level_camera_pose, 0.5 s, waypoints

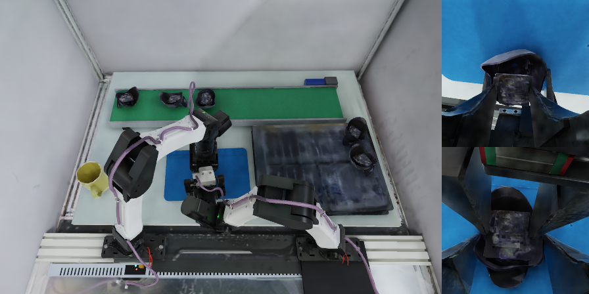R -76 917 403, -13 24 96, 99 -1 14, 75. L -78 886 415, -10 99 2, 99 10 6, 39. Camera 950, -2 86 50, 100 2 0
R481729351487524596599499514075 L480722354490599502599510506039

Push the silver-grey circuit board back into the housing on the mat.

R482730351487525596599497514062 L480724354491600500599509505028
